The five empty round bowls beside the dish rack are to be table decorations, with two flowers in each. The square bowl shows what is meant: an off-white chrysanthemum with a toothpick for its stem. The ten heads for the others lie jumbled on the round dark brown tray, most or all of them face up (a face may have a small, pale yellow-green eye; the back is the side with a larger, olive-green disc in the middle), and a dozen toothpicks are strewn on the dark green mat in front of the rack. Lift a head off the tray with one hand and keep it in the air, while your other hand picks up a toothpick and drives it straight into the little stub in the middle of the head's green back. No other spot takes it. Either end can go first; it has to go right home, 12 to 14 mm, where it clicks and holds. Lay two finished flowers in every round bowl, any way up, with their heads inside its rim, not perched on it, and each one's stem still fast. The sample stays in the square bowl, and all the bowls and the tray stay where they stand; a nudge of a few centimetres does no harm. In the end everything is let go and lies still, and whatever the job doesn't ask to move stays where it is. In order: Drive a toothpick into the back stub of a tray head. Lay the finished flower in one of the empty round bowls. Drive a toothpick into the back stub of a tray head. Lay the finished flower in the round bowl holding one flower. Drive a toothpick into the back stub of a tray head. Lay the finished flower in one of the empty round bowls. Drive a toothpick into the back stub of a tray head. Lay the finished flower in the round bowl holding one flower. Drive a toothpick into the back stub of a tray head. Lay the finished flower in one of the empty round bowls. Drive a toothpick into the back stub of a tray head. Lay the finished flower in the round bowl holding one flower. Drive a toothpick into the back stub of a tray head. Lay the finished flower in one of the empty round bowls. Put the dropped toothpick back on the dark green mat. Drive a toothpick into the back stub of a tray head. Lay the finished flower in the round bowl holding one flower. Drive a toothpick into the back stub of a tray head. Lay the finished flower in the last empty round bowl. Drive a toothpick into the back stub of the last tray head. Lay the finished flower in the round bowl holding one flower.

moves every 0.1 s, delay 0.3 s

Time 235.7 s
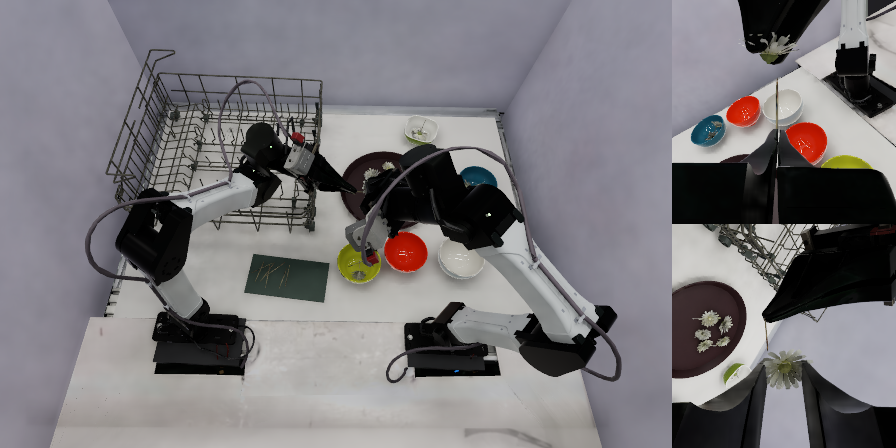C563 R524657351437565542448424540029 L519668357590494458462532413000

R496495499503494506500
R492494500503495505500
R492494502502496504500
R494495502502498503500
R496494502502498502500
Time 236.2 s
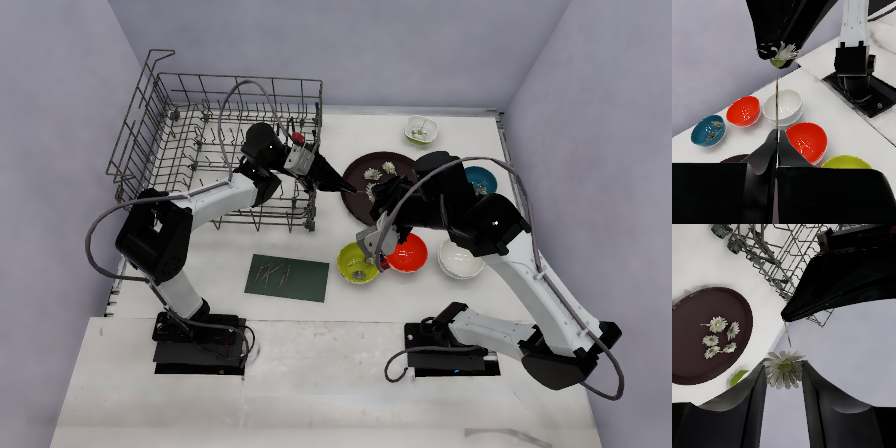C563 R527660349433563539450423540029 L519668357590494458462532413000

R496495503502499502500
R497495502
R498496502
R499498502
hold
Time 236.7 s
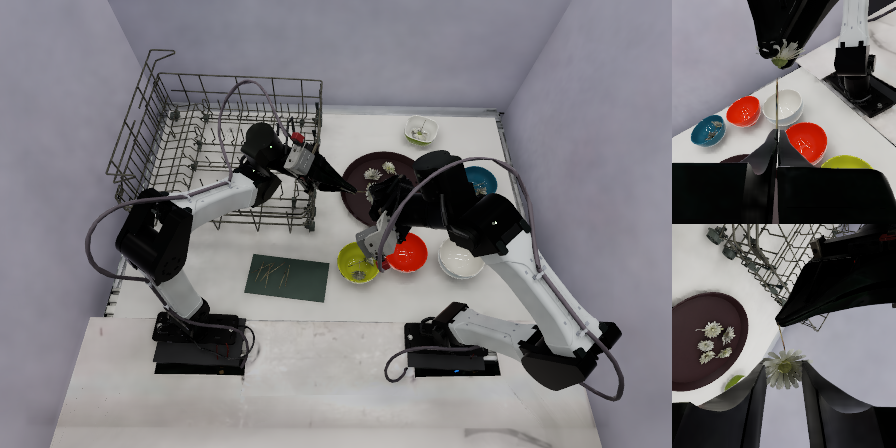C563 R526659349431562538451422538029 L519668357590494458462532413000

hold
hold
hold
R499502501
R498504501499500499500
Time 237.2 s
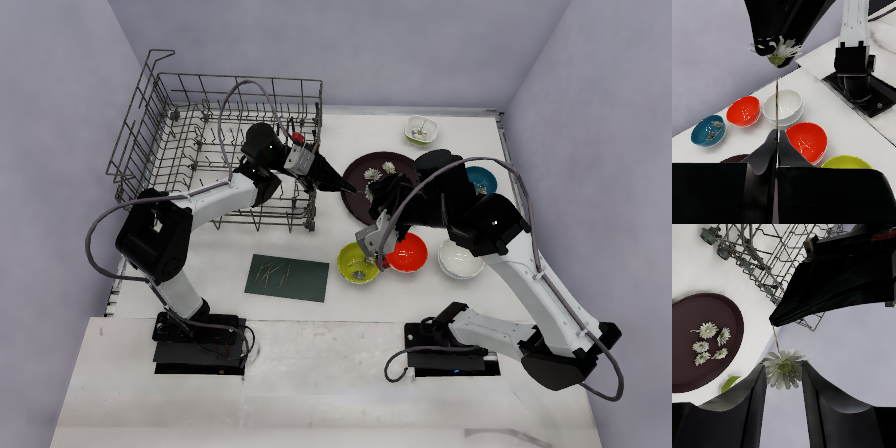C563 R525658349430560539452421537029 L519668357590494458462532413000

R498506503498500498500
R497508503498500498500
R497508503498500497500
R498507503
R498507503498500498500
R498507503
R497508503498500498500
R497508503497500498500
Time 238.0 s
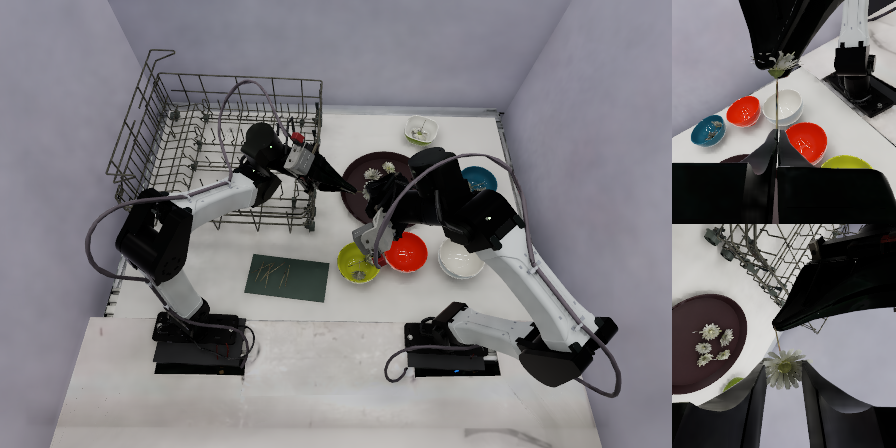C563 R524660351431563537450422538029 L519668357590494458462532413000

R498507502498500498500
R499506502498500498500
R500505501
R500505500
R500505500
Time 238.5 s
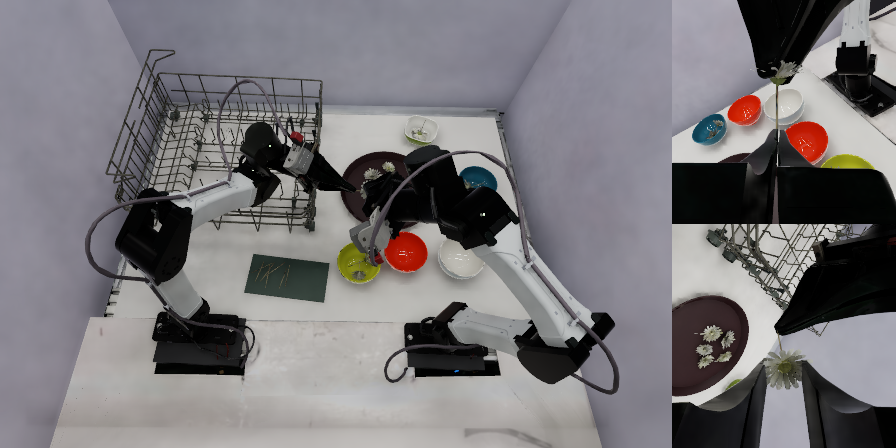C563 R523661352432563536449423539029 L518668358591494459462532413000

R501505500
R501505500
R501504499
R501503499
R501503499
R502503499
R502502499
R502502499
R501502499
R501502499
R501502499
R501502499
R501502499
R501502499
R501501499
R501502499
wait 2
R501502501
R501502501
R500503501
R499504502498501498500
R499504502
R500504502
R500503501
R500503501
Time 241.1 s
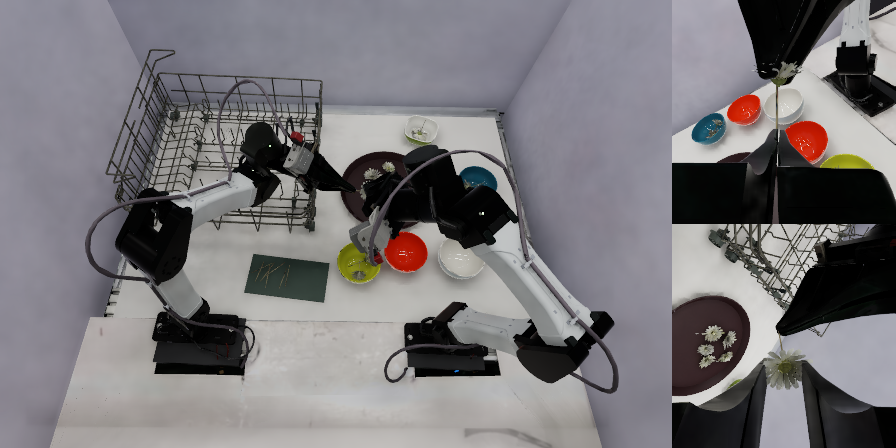C563 R523662352432564536449424540029 L518668358591494459462531413000

R500503501 L500498500
R500503501 L500498500
R500503501
R500502501 L500498500
R499505502499500499490
R497507504498500498490
R497508504497500498490
R497508504 L500498500
R499507502 L500498500
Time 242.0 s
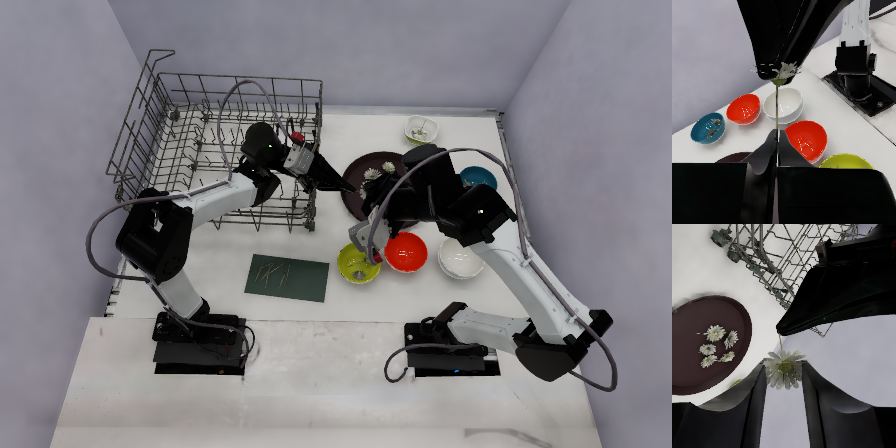C563 R523662352433565535448425540029 L518668358591494459462531413000

R500503500 L499497500
R500503500 L499497500
R500503500 L499497500
R500503500 L499497500
R500503500 L499497500
R500503500 L499497500
R502499498501500501490 L499497500
R503495496503500502490 L500497500
R503495496503500502490 L500497500501500499514
R502498497 L500497500501500499513
R502499498 L499499500500500500511
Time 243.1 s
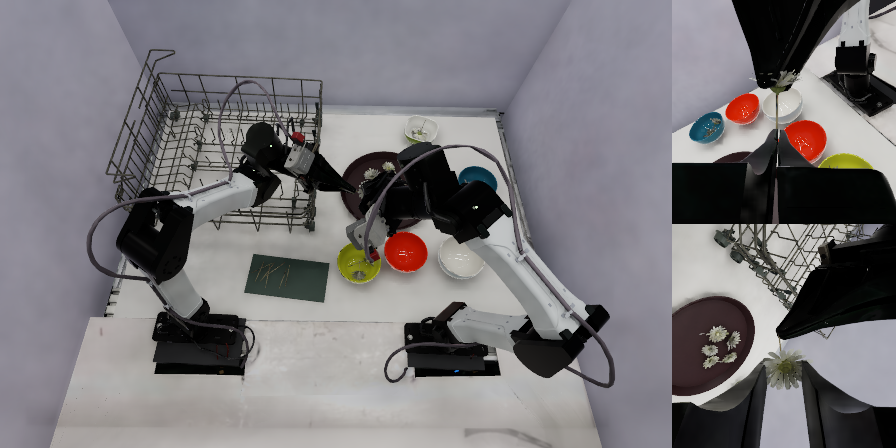C563 R523663353434567534447426542029 L519668358591494458462530413000

R499493499503499503490 L499503501497500502500
R497488500504499505490 L499505501495500503500
R496487501505499505490 L500506501495500504500
R506484496503502508505 L498505497489495505500
R515481491501505510500 L496503494484490506500
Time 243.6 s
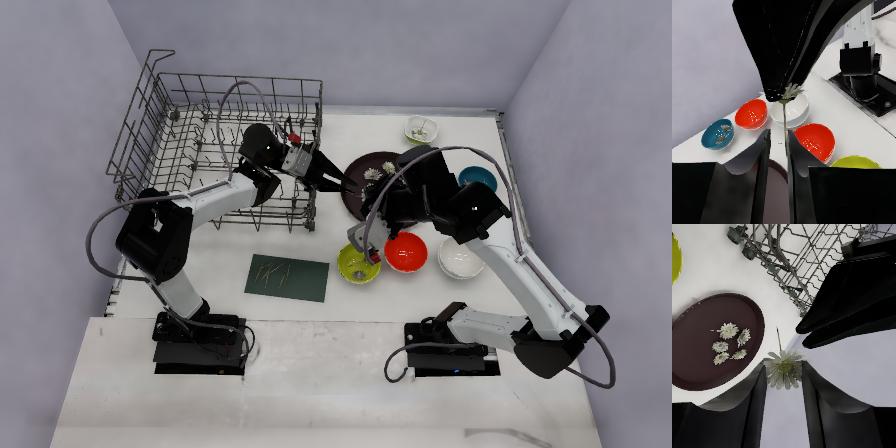C563 R525666352437570534445429544029 L519666358590493458463537415013

R524489489498510513500 L501503484481485506500
R527500490494513514500 L508508476478482507500
R527515492490515515500 L511518475476480509500
R524518496489516517500 L510528481474477512500
R521517498490517518500 L502537489475475514500
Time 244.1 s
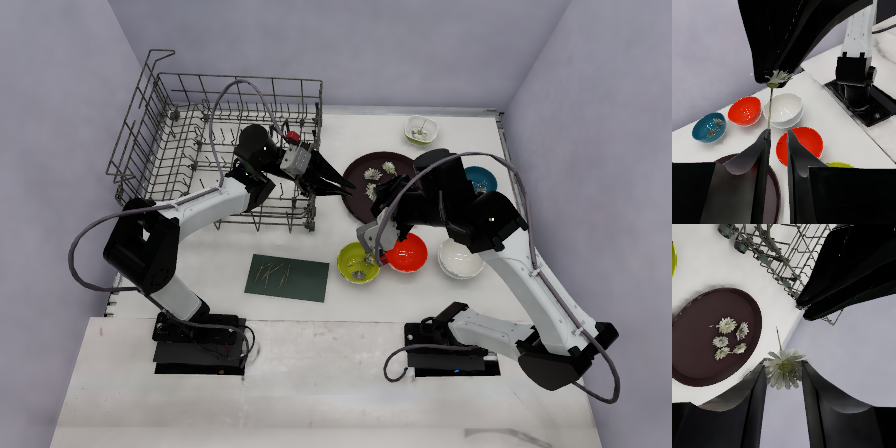C563 R530663350435565540454425547029 L518664353593492465468526409013

R520514498491516519500 L497542493476474516500
R519512498492516520500 L490549494479474517500
R520513499492516520500 L485553494480474518500
R518513498492514519500 L480558495483475519500
R516512498493513518500 L477560495485476519500
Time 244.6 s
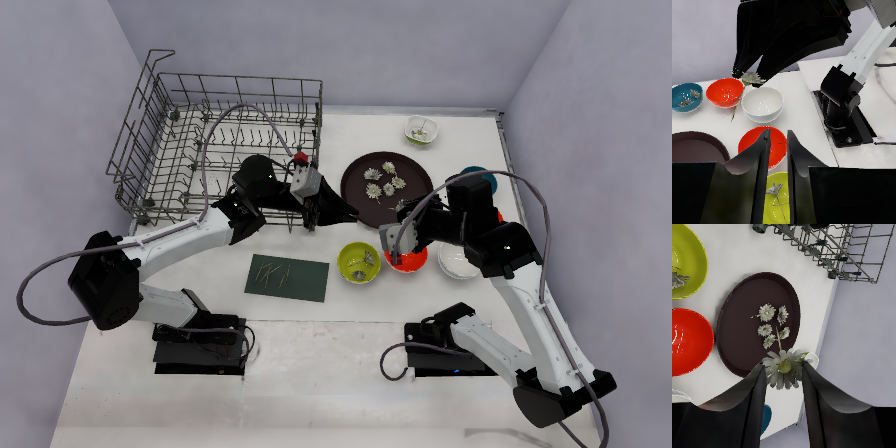C563 R544673348437561548481427566029 L519667341599496487487501401013

R508507498495508515500 L481551499489481516500
R507507498495507514500 L479551500491482516500
R508506498496507514500 L477551500492483516500
R509507499496507513500 L477550498493484516500
R511509498496507513500 L473551497494485516500
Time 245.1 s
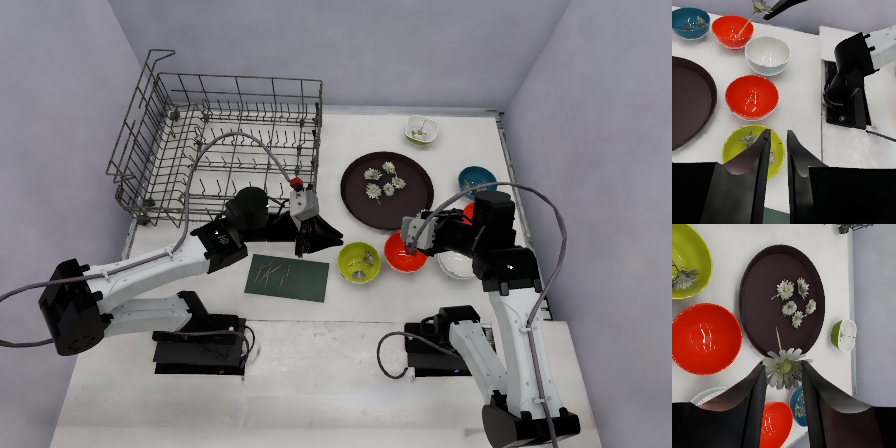C563 R555680347440555558511434574029 L512681336599513511513485402013

R509509496496506513500 L471550498495485517500
R509510495495506513500 L469552499496485517500
R509512494494506513500 L468553502496487519500
R508512494495505513500 L466554506497489520500
R508513494495505513500 L466553508497490520500
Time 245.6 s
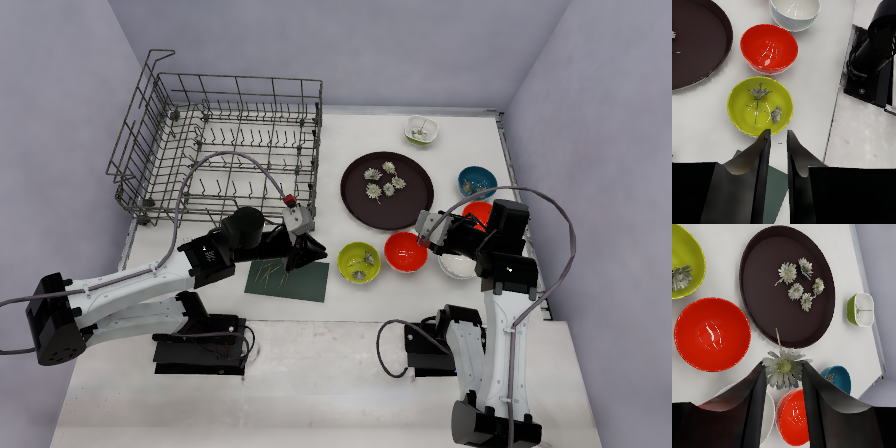C563 R563685348444551565532441574029 L503693333592529526531483407013

R509514495495505513500 L464554510498493521500
R508513495494505513500 L462552513499495522500
R508514496494505514500 L462550515500497522500
R508514496494506514500 L461550511499500522500
R508514496495506514500 L460551507497502522500
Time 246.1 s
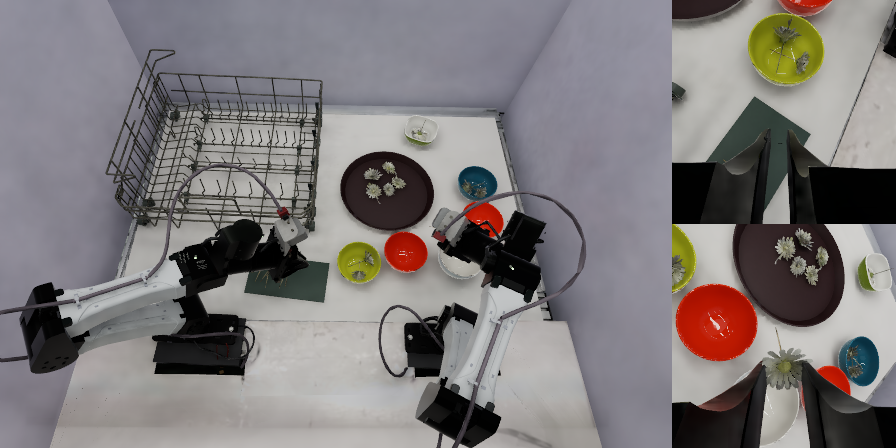C563 R571690347449550570551452571029 L492707334581547534545486412013

R509513496496507514500 L460552503495503522500
R503507497498503511500 L472542498495505517500
R503508498498504511500 L476544494495506515500
R504508499498505512500 L478547493495507513500
R508510498497507513500 L476551495495506512500
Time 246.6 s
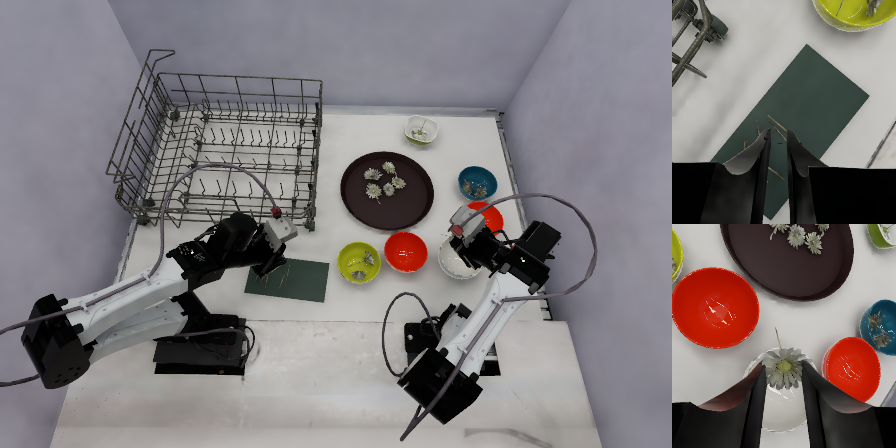C563 R579697346455551573567466566029 L478719340566564539554496416013

R515514499496511515500 L483541496495505509500
R517516499495512517500 L493524497498505504500
R519520499495514517500 L502510499500506500500
R520520500495514517500 L504507499501505499500
R516524503497512514500 L503508498500504499500
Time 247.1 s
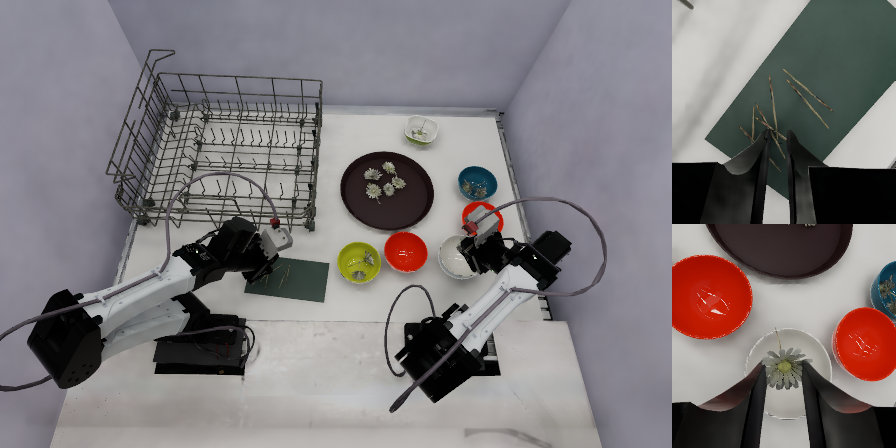C563 R585703345459552575579479558029 L469732339555576534553499415013

R512524505499509511500 L502508498500504499500
R507521506501506507500 L501508498499503500500
R505516507503504504500 L501505498
R503513507504503502500 L501502500
R501513506503502502500
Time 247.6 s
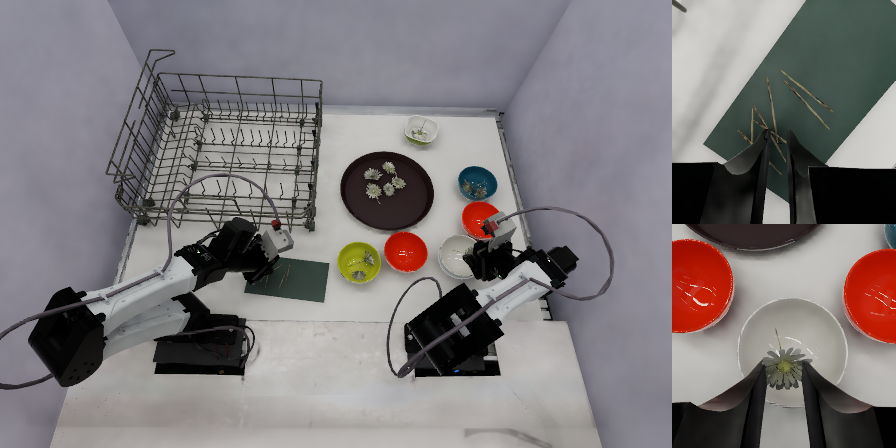C563 R592715344463554575589499545029 L469734339557576532551499414013

R500511506503501502500
R500508506503500502500
R499507505503499502500
R497506505503499502500
R496506504503499502500
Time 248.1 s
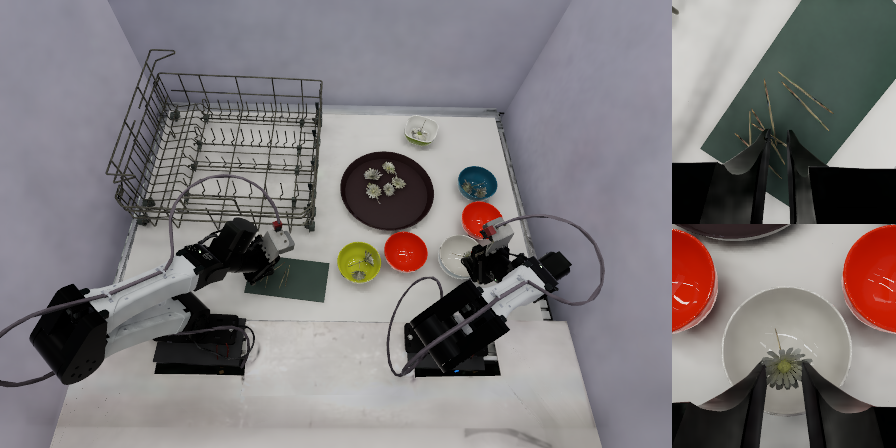C563 R593721345465553577591500541029 L470734339557576531549499413013

R496506504503499502500
R497503504503499502500
R497500504503498502500
R496498504503498502500
R495498503502498502500
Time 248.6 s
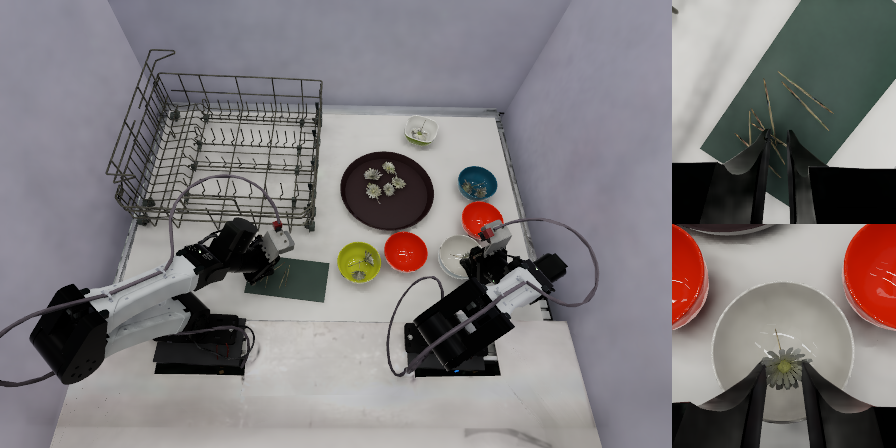C563 R594725345466553578592500540029 L470734339557576531549499413013

R495497503502498502500
R495497502502498502500
R495497501502499502500
R496498501502499502500
R496498501502499502500
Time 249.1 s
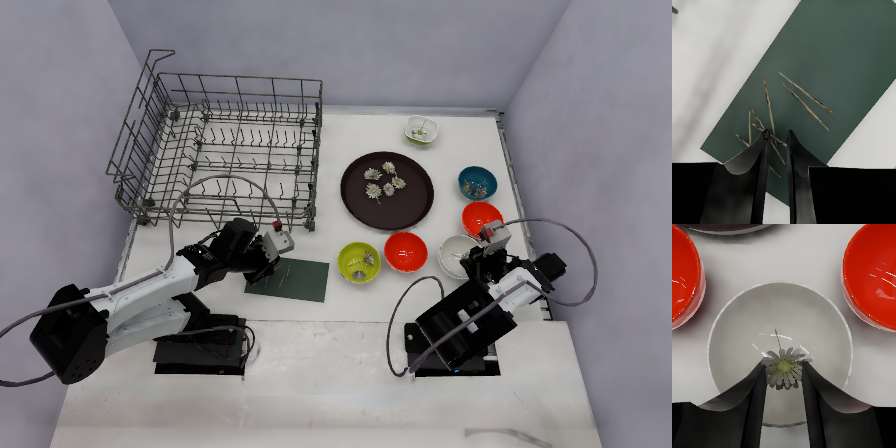C563 R594725346466553578592500540029 L470734339557576531549499413013

R496498501
R497499501
hold
hold
hold
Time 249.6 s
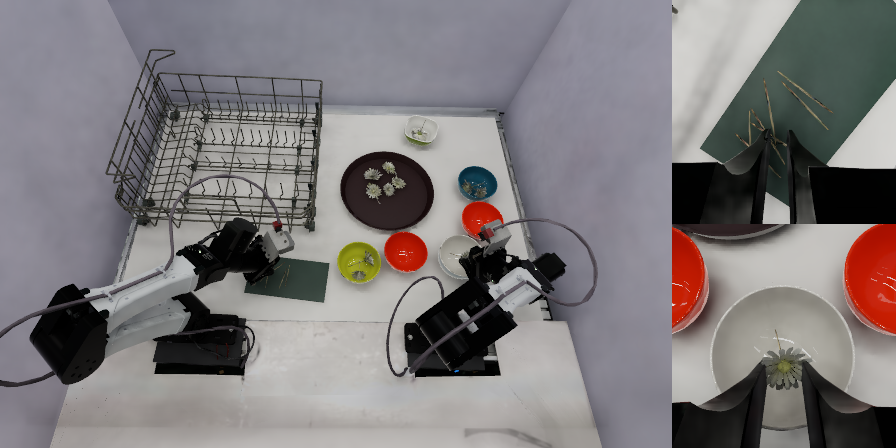C563 R593725346465551578591500541029 L470734339557576531549499413013

hold
hold
R501500499500500500517
R501500499500500500517
R501500500500500500513
hold
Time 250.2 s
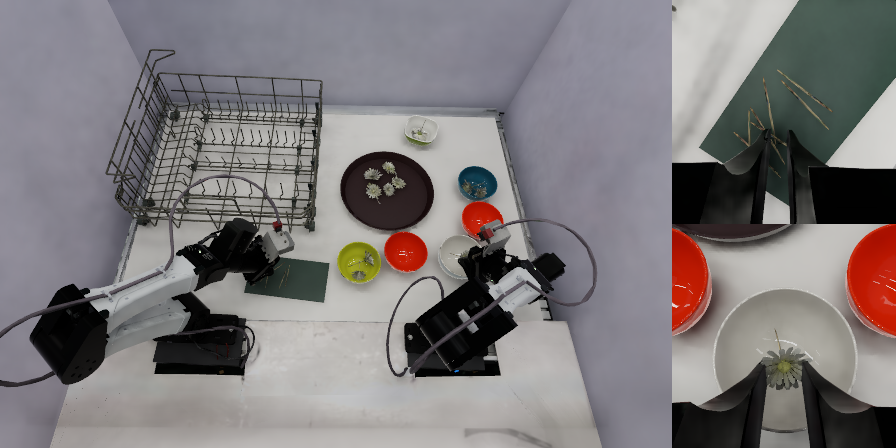C563 R593725346464551578591501541030 L470735338557576531549499413013

hold
hold
hold
R500482501499501499500
R499465502498502499500
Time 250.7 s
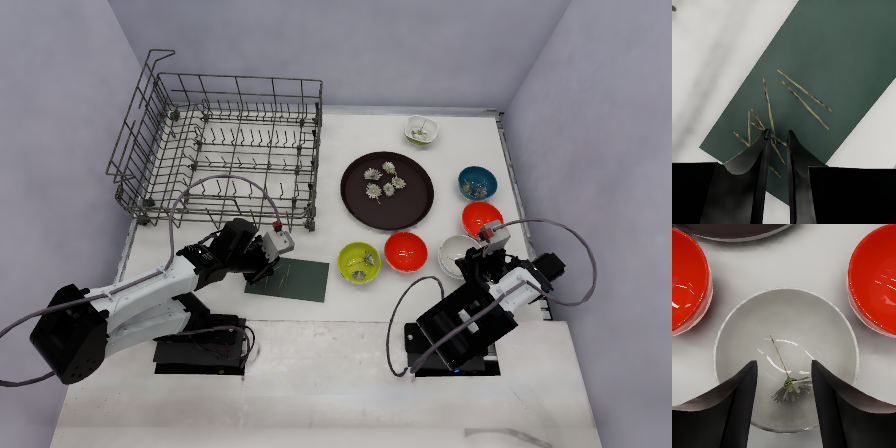C563 R593725346464551578591501541045 L470735338557576531549499413013

R494461515494505498513
R489466527490508497513
R483487534484512499510
R491499539482519498500
R503501545484524496500
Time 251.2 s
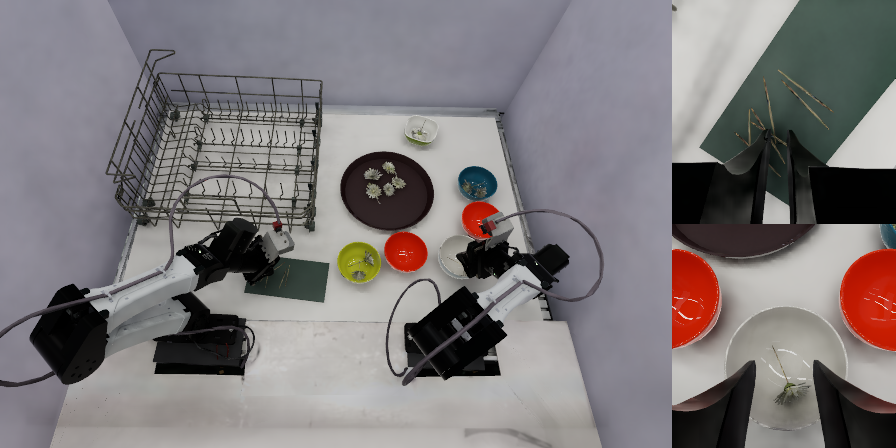C563 R590717348463551577590500543053 L469735338557576531549499413013

R508499551487527493500
R509496556490527492500
R507493557493526490500
R505490559495525490500
R502490560496524490500
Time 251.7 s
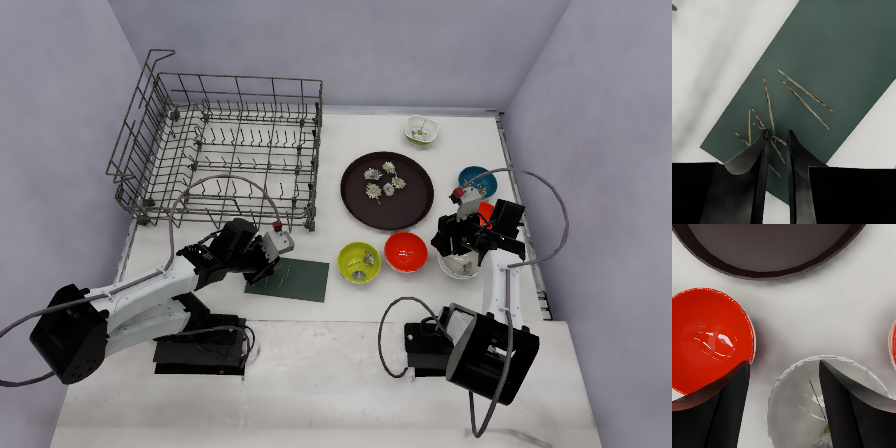C563 R577720359464569562591512539058 L469735338557576531549499413013

R500490559496523491500
R498491558495522491500
R497492557495521492500
R495493553494520492500
R494496549493520492500
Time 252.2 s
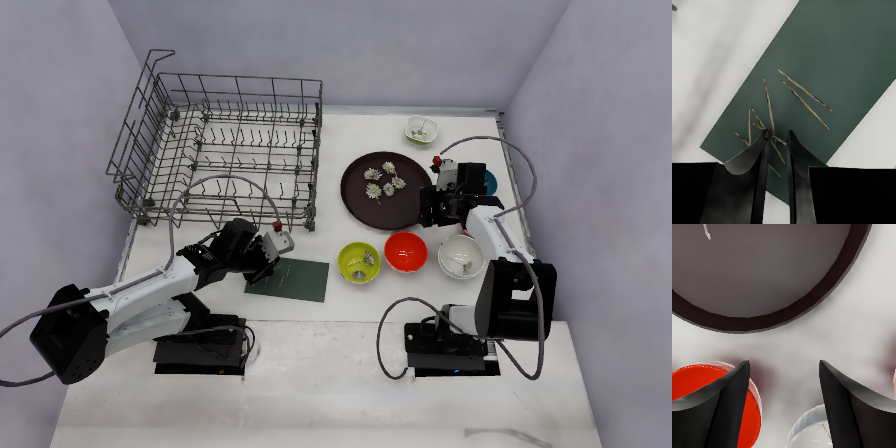C563 R571722375478582553597512522058 L469735338557576531549499413013

R492497546492519492500
R492497545491519492500
R492499544490518492500
R493500540490517492500
R495501533491516492500
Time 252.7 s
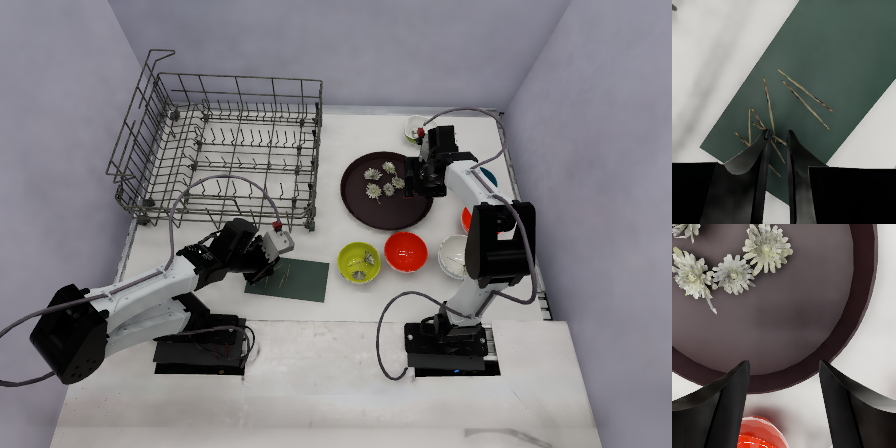C563 R564724393488590543599509507058 L469735338557576531549499413013

R498500522493513493500
R502502515494511493500
R504503511495510493500
R505504512496508493500
R504504512497507493500
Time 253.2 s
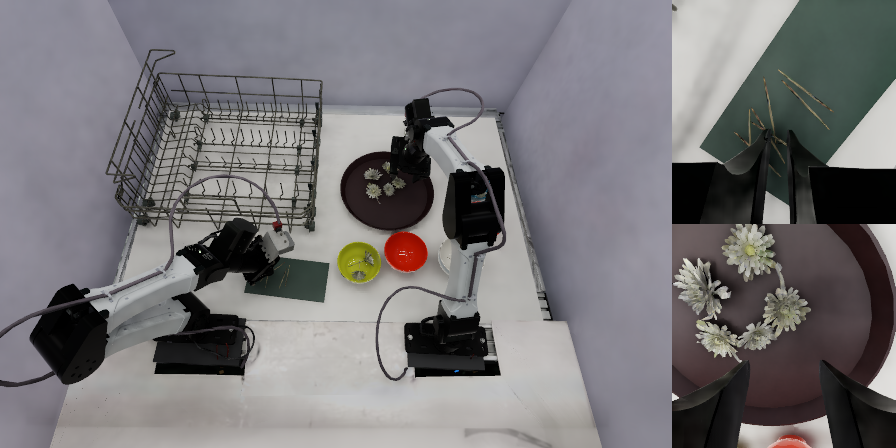C563 R558726407495595531600507495058 L469735338557576531549499413013

R504503511498506493500
R504501511499506493500
R505500512500505494500
R505500512500505494500
R505500512500505494500
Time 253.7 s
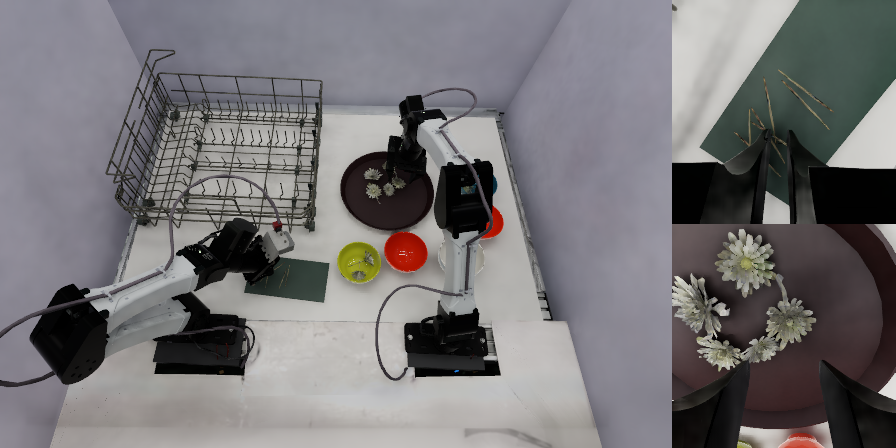C563 R557731409497598521599506489058 L469735338557576531549499413013

R506498510501504494500
R506496508502504494500
R507494506503503494500
R506493507504503494500
R506493509505503494500
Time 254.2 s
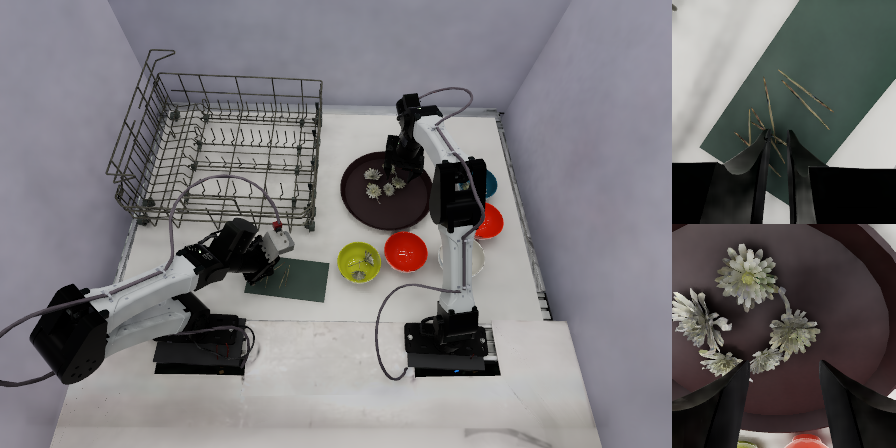C563 R556733411498599517599505487058 L469735338557576531549499413013

R506493509505503494500
R506493509505503494500
R505494508504502495500
R504495506503502497500
R503497504
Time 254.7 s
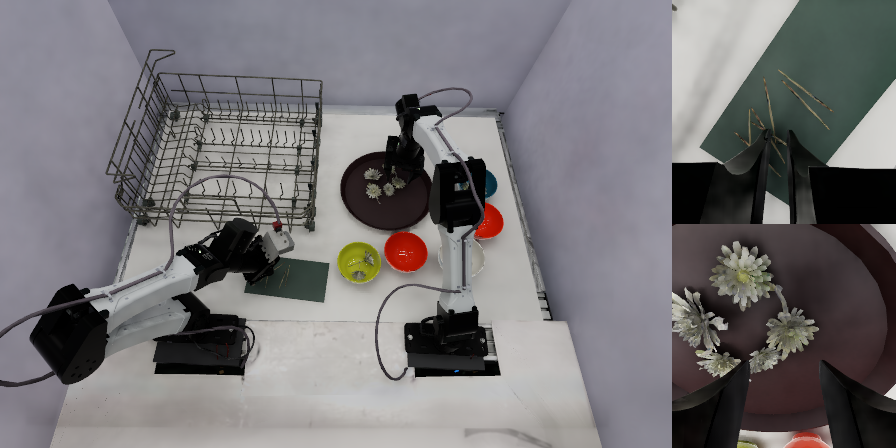C563 R556733411500599517599502485058 L469735338557576531549499413013

R501499502
hold
hold
hold
L501500497500493500500
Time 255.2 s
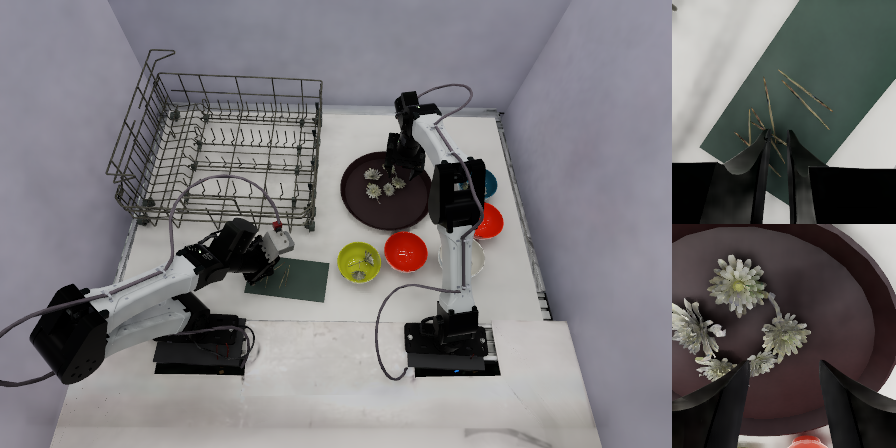C563 R558731412504598519599499483058 L469735338557576531549499413013

L503500494500486500500
L504500492500479500500
L505498492501475499500
L503497496501471498500
L501497498502468498500
L500498498502467498500
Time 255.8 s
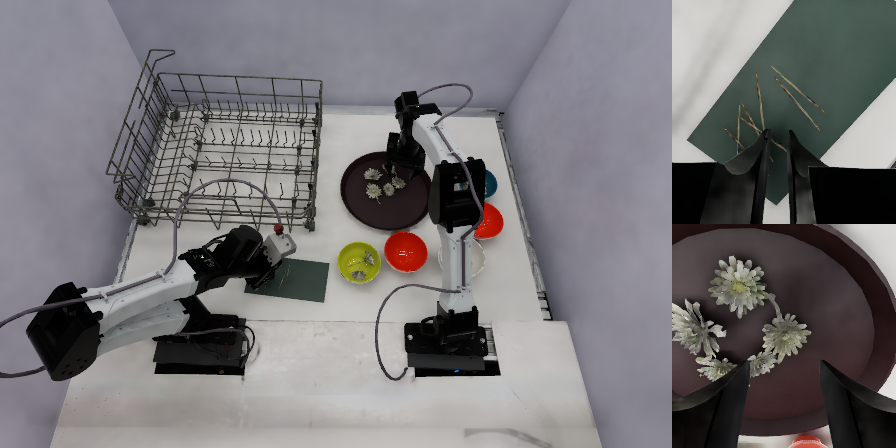C563 R558731412504598520599499483058 L471735336553577535556499417013

L500498498501467499500
L499498499501468500500
L501493501502468499500
L503488504504474497500
L503488503505475496500
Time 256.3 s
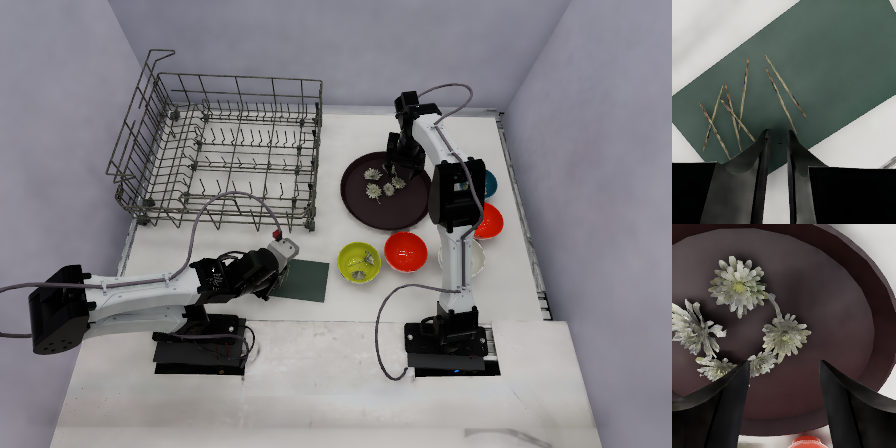C563 R558731412504598520599499483058 L472737331539578549578501437013

L502490502504475497500
L502491501504478498500
L501491503504484498500
L499491505504489498500
L499491506504493499500
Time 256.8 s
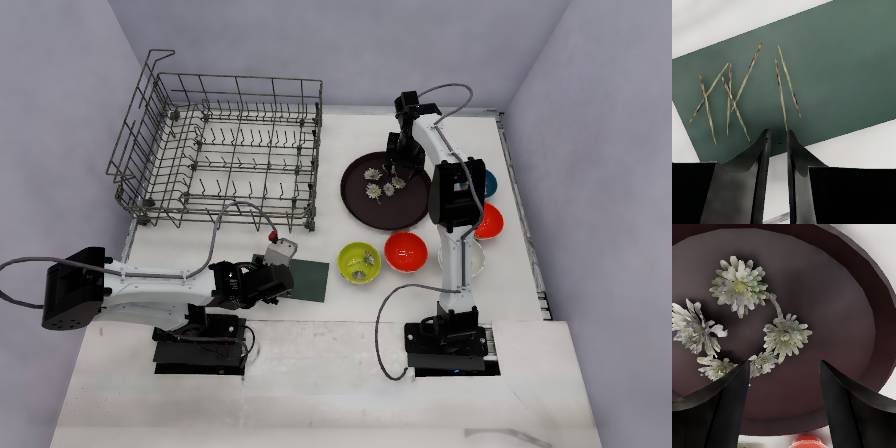C563 R557731413504598520599500483058 L473737329524578558592502460013

L501491505504496499500
L502491505504497500500
L502492504504498500500
L501495502
L499499501
